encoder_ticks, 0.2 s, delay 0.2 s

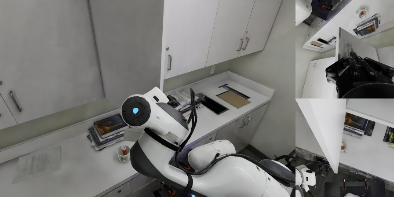R joints -34 -69 46 -111 0 83 59, 274 180 605, 39 -67 -64, 87 49 2, 9. Camera -58 636 1056, 48 -67 -56, -81 -59 0
1663,1263,2573,784,2045,2994,2717,9

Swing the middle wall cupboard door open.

1623,1302,2610,863,2070,2948,2736,0
